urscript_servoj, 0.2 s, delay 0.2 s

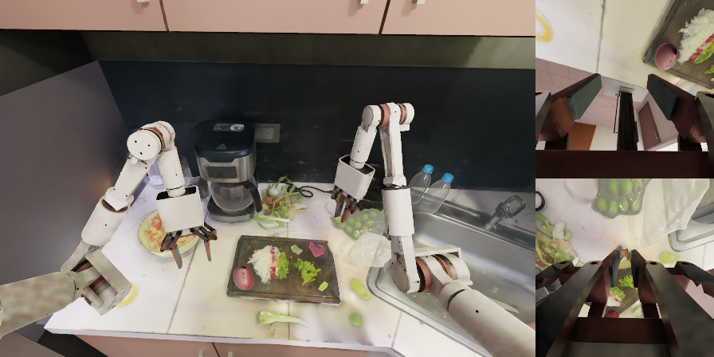R joints 153 -95 -95 -76 2 139 62, 579 -219 317, 0 0 -100, -81 -59 0, 16. L joints -130 -90 132 -115 -65 138 -102, 421 182 326, -25 -7 -97, 28 -96 0, 63. Torso joints 601. Base. Camera 112 1 843, 77 0 -64, 1 -100 0
servoj([2.6630, -1.6633, -1.6509, -1.3336, 0.0379, 2.4285, 1.0867]) # right
rq_move(202) # right
servoj([-2.2725, -1.5630, 2.3004, -2.0152, -1.1326, 2.4168, -1.7804]) # left
rq_move(51) # left
set_torso([0.601])
set_base([0.000, 0.000, 0.0000])

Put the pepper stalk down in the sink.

servoj([2.5288, -1.5082, -1.4932, -1.4459, 0.0485, 2.4263, 0.9139]) # right
rq_move(222) # right
rq_move(48) # left
set_base([0.000, 0.000, 0.0046])
